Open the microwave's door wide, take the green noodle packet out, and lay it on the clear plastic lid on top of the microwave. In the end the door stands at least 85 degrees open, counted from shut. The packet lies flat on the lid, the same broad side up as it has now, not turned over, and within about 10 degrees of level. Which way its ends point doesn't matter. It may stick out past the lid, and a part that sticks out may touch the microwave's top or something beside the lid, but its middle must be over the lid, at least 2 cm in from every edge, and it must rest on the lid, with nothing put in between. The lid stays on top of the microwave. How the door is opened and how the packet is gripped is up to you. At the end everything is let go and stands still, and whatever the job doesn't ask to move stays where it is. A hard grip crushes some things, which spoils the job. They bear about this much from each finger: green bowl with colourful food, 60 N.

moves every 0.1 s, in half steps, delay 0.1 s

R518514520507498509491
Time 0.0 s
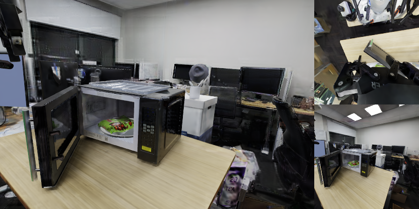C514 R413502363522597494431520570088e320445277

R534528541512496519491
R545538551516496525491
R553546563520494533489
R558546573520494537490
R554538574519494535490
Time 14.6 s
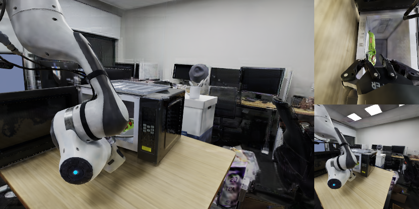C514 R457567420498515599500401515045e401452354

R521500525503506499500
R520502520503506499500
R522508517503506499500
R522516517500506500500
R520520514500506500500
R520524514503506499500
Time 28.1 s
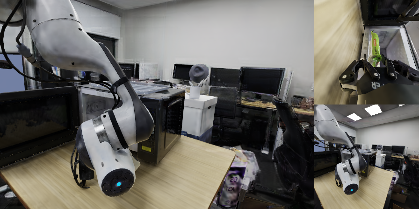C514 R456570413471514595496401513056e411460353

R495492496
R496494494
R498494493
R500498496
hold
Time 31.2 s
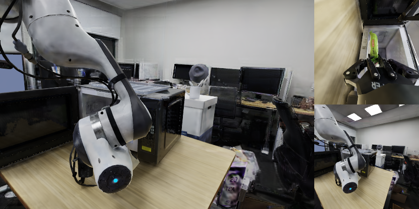C514 R456569413472515595496401514029e410459353

R496498499
R496498499
R496498499
R496498499
R496498499
R496498499
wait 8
R498488495
R495478490
R495468485
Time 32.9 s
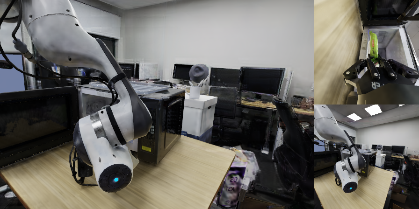C514 R455568413471515595496401514028e409458353

R492460482
R490468486
R489478489
R489490494
R489498496
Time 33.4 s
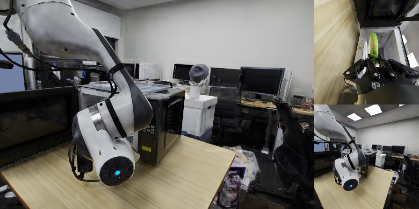C514 R456563411471514595496401514028e408455351

R493502497
R496502499
hold
hold
hold
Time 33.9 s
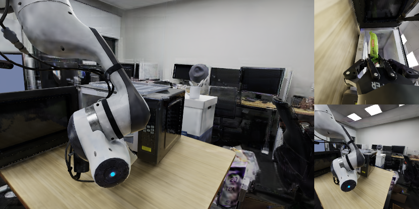C514 R454563410471514595497401514028e407454350

hold
R504502501
R502504501
R502504501
hold
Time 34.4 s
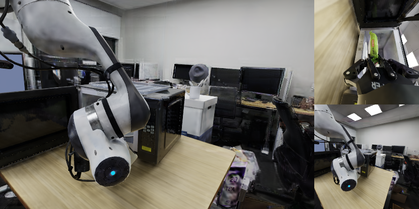C514 R454562410471514595497401514028e407454350

hold
hold
R488490476500504500490
R471480453500506500490
R465474444500506500490
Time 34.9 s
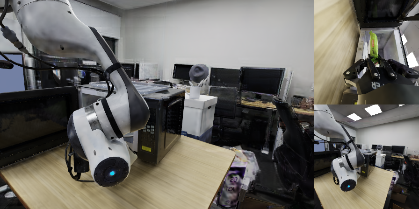C514 R454563409472515595496401514028e406453350

R457462433498506499490
R453454427498506499490
R454454434
R456438419499506497490
R456424407499508497490
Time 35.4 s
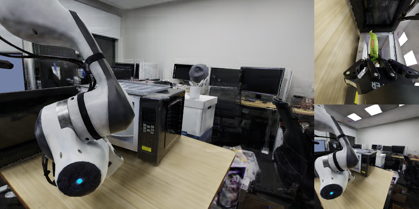C514 R448558397477516596497401516028e401445343

R461404398498512499490
R469384394498514499490
R479362413500514500490
R490346434500512500490
R504330461500510500490
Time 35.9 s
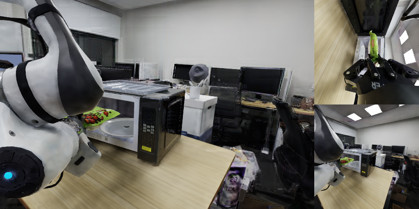C514 R442544380483519597496402519028e387433325

R512322479500508500490
R521326495500508500490
R524336505498508499490
R529368526496508500490
R534396545494510500490
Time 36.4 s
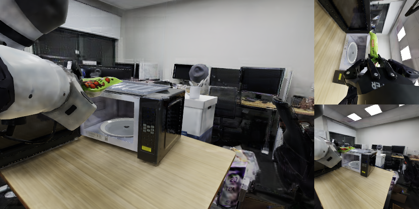C514 R445515379489518598497402518028e362427300

R540434564491510501490
R550458578493512502490
R554472582496512500490
R559484588496512500490
R564492592495514502490
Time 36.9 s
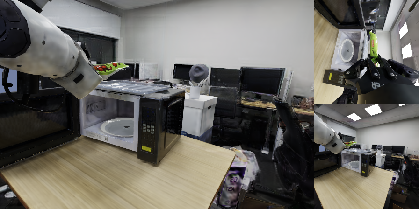C514 R448506390494520598497402520028e355428296

R570498597495514502490
R562500579495510502490
R562508579496508500490
R564510575496508499490
R564512575497508497490
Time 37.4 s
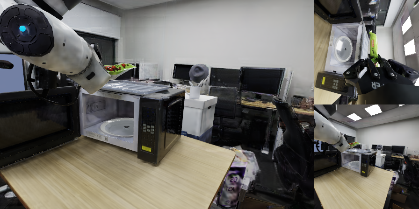C514 R452506403500521598501402521028e360427302

R559510565497504497490
R555510559
R553508552
R548506548
R545504545
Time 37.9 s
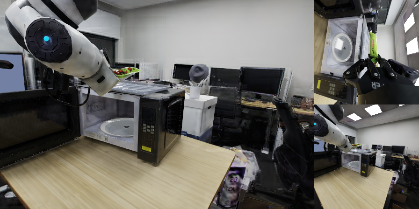C514 R456510411502523597502403523028e366427309

R541502543
R540502541
R538500540
R538500540
R535498537
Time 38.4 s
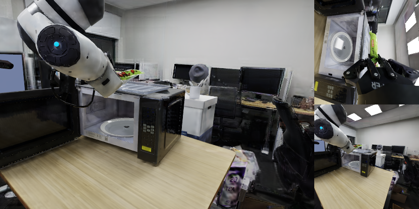C514 R458512415502523597502403523028e368427313

R533496532
R533494527
R531492525
R529490524
R526492521
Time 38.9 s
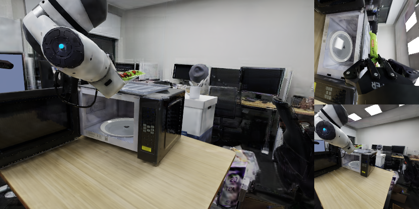C514 R460512417502523597501403523028e370427315

R520498516
R512500507
R507502498
R500498494
R499494491
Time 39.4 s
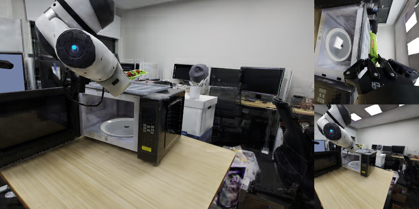C514 R463512420502523597500403523028e372428319

R496494492
R493494495
R493494497
R492496499
R493496497
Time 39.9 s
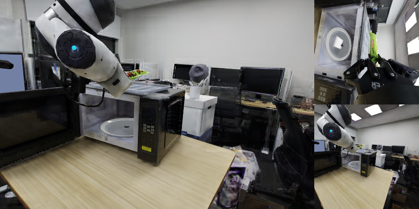C514 R464512420502523597500403523027e372428319

R493496497
R493496495
R493496495
R493498495
R495500496
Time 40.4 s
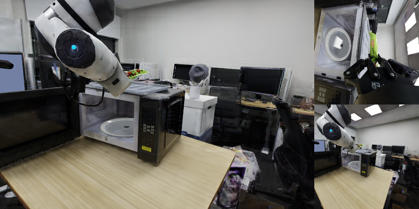C514 R463511420502522597500403522027e372427319

R497502497
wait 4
R503506499
R503512499
R502516501
R502522501
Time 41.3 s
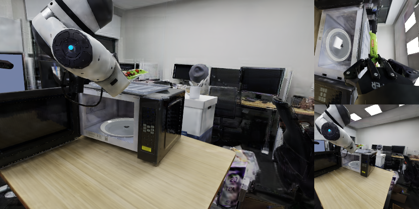C514 R462512419502522597500403522027e371427318

R504524501
R507526503
R509528504
R511530504
R511526504
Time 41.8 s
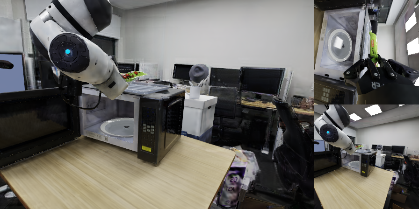C514 R461514418503523597500403523027e371427318

R513522505
R511518504
R511518504
R511518504
R511518504
R511518504
R511516504
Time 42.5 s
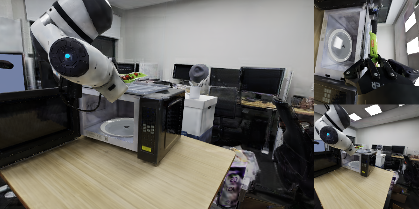C514 R461515419503521598500402521027e372428319

R500500500500500500490
R500500500
hold
hold
R498500499500500500520
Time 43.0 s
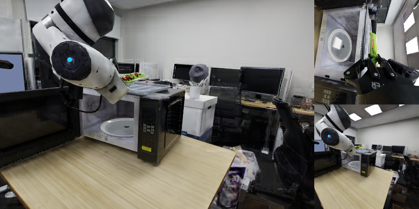C514 R462515419502521598500402521027e373428320

R498500499500500500520
R498500499500500500520
R498500499500500500514
R498496499
R498494499
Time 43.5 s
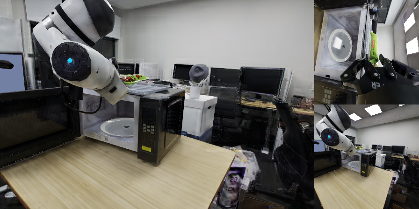C514 R462516419502521598500402521047e373428320

R498494499
R498494499
R498494499
R498494499
R498494499
R498494499
R496492482
R497490463
R495486440500500500512
R487484427500498500512
R479486432499496502511
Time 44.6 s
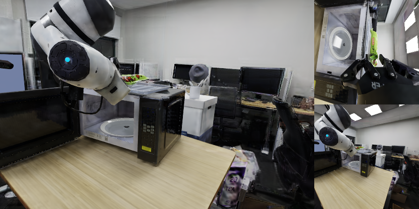C514 R464515415505521598500402521052e373428319

R474486439501494503531
R470488448500494504530
R472492455499494504530
R472494460499494504522
R474494467499494504508
